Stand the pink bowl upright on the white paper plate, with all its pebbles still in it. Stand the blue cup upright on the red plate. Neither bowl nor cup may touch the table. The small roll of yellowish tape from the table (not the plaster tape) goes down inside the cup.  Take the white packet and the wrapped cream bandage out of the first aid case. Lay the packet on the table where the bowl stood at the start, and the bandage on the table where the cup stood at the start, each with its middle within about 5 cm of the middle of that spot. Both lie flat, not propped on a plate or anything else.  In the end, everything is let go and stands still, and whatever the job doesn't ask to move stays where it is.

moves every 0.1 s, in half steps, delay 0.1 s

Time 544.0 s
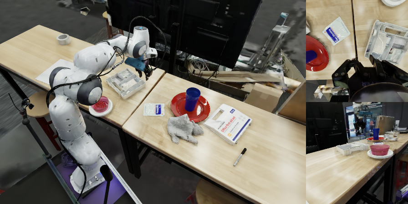C549 R486712483500600496420503560050e427628381

R444514539505514502500
R441516543505516502500
R442518545506518504500
R442522549506520504500
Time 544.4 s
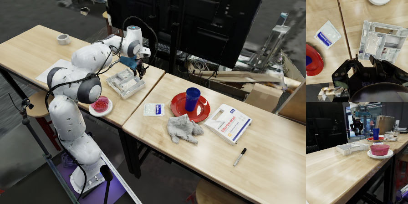C549 R476714488500600496425503566050e426628382

R449522546506516504500
R462532541506512504500
R477538534506508504500
R485540528505506502500
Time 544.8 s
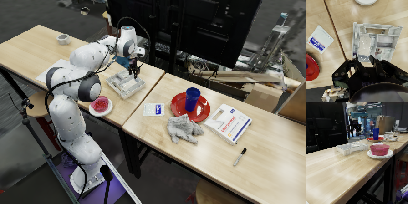C549 R467716492500600497430502571050e425629383

R490538525505506502500
R494534523505504502500
R495528521505504502500
R495526521
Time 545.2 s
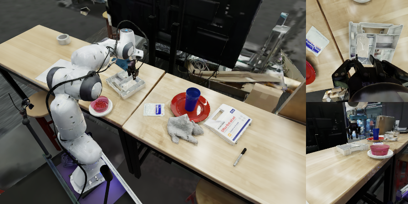C549 R465721494499600498431501573050e425629384

R495524521
R495524521
R496520520
R500516518
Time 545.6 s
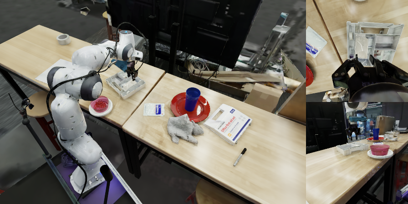C549 R464723495499600498432501573050e425629385

R504512516
R505510515
R505508515
R504508513
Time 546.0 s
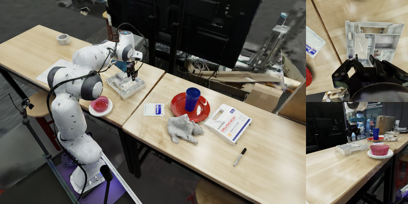C549 R463724495499600499432501573050e426630385

R503506510
R503502505
hold
R501496502
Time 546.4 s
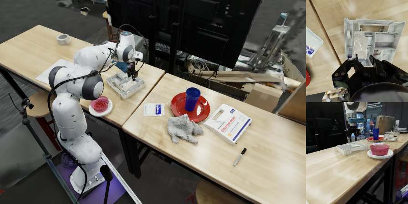C549 R464726497499600500432500573050e426630386

R501496502
R501496502
R500496500
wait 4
R499516498
R499530498
R499540498
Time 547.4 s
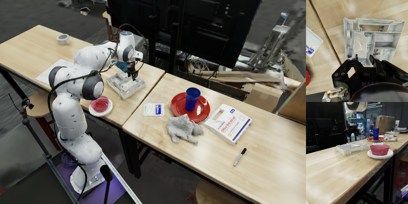C549 R464726497499600500432500574050e426630386

R500538500
R499536498
R501532497
R501528497
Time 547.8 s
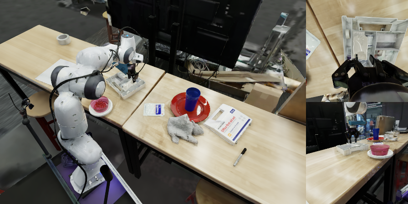C549 R464730497498600499432499574050e428631388

R501528497
R500528496
R502528495
R502526495
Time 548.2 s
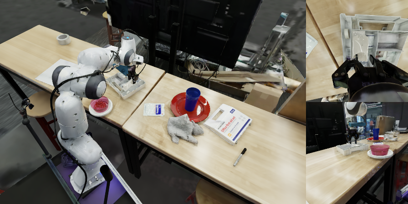C549 R464733497498600500432499574050e428631389

R502520495
R503514496
R503508496
R503508496
